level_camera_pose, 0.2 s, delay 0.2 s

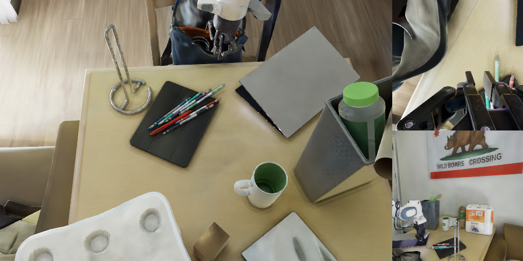R 70 864 711, -11 99 -7, 51 0 -86, 19. Camera 974, 0 89 46, 100 0 0
R518716428489599493551500414019

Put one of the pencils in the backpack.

R515724414487599491558500418019
